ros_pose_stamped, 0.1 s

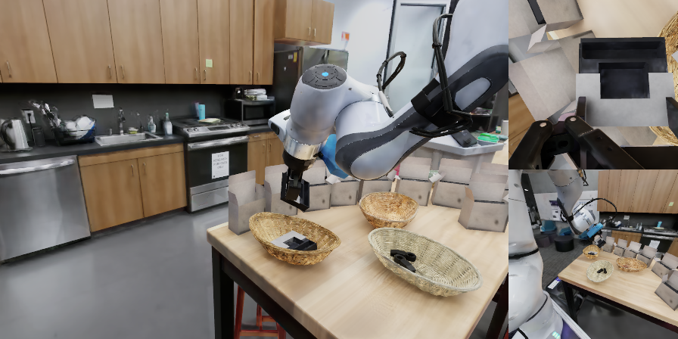R 634 105 157, 55 -24 -80, -64 50 -58, 73. Camera 77 516 423, 84 -45 -31, -47 -88 1
pose: {position: {x: 0.6342, y: 0.1048, z: 0.1571}, orientation: {x: -0.438, y: 0.842, z: -0.243, w: 0.198}}
gripper: {position: 0.0729}

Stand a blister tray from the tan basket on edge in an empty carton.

pose: {position: {x: 0.6471, y: 0.0910, z: 0.1777}, orientation: {x: -0.349, y: 0.869, z: -0.225, w: 0.268}}
gripper: {position: 0.0620}
